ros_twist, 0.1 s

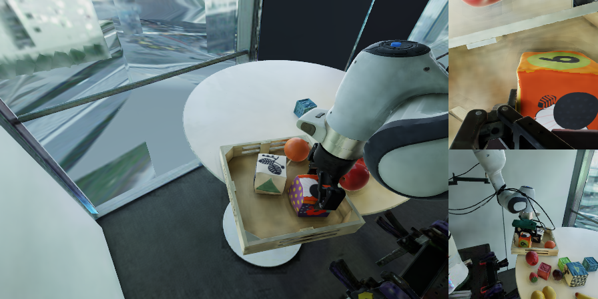R 436 99 63, 0 0 -100, -80 60 0, 82. Camera 323 445 518, 57 -39 -72, -56 -83 0

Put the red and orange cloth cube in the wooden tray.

twist: {linear: {x: -0.004, y: -0.004, z: 0.115}, angular: {x: 0.00, y: 0.00, z: 0.00}}
gripper: {position: 0.088}
